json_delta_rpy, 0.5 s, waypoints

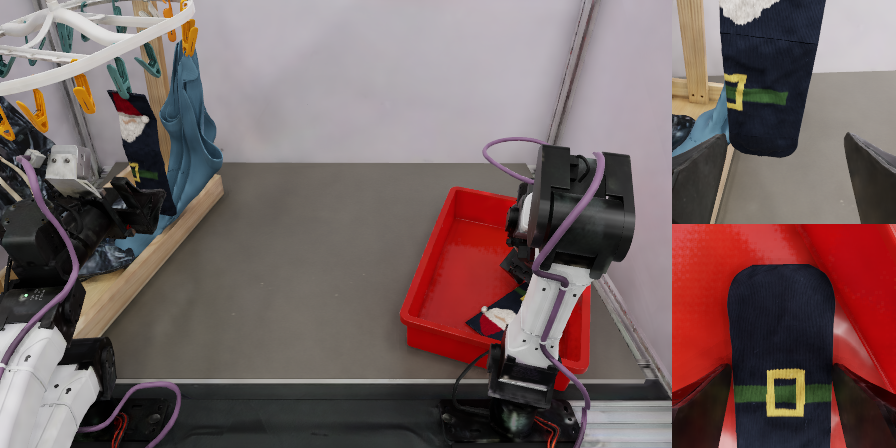R 275 -431 22, 38 -51 -78, -80 -60 0, 68. L 229 263 267, 95 -24 20, -27 -95 13, 79. Camera -462 -50 712, 81 0 -59, 0 -100 0

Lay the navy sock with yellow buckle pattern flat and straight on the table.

{"right": {"position": {"x": -31.4, "y": 65.3, "z": 102.8}, "rotation": {"roll": 1.6, "pitch": 2.7, "yaw": 28.8}, "grip": 0.64}, "left": {"position": {"x": -0.1, "y": 0.0, "z": 0.3}, "grip": 0.87}}
